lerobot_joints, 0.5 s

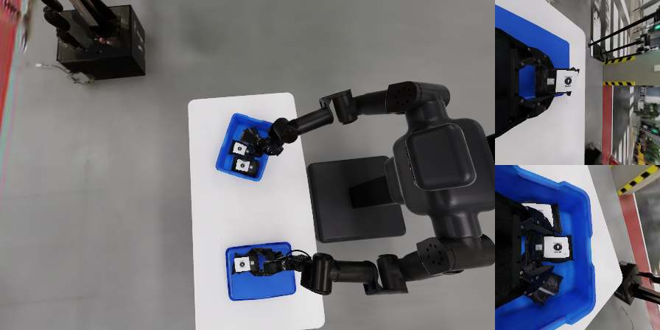R joints -23 -21 23 -76 -68 33 -52, 552 -275 30, 51 -24 -82, -42 -91 0, 81. L joints -9 19 -6 -101 30 52 14, 564 267 107, 76 1 -64, 1 -100 -1, 65. Camera 559 103 1282, -2 -23 -97, -100 8 0
{"right_j1.pos": -23.2, "right_j2.pos": -21.2, "right_j3.pos": 23.2, "right_j4.pos": -76.0, "right_j5.pos": -68.2, "right_j6.pos": 33.1, "right_j7.pos": -51.9, "right_grip.pos": 78, "left_j1.pos": -9.4, "left_j2.pos": 19.3, "left_j3.pos": -6.0, "left_j4.pos": -101.2, "left_j5.pos": 29.7, "left_j6.pos": 51.6, "left_j7.pos": 13.7, "left_grip.pos": 62}

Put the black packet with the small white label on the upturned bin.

{"right_j1.pos": -23.1, "right_j2.pos": -21.4, "right_j3.pos": 23.4, "right_j4.pos": -75.5, "right_j5.pos": -67.9, "right_j6.pos": 32.7, "right_j7.pos": -51.2, "right_grip.pos": 42, "left_j1.pos": -9.4, "left_j2.pos": 19.3, "left_j3.pos": -6.0, "left_j4.pos": -101.2, "left_j5.pos": 29.6, "left_j6.pos": 51.6, "left_j7.pos": 13.7, "left_grip.pos": 96}
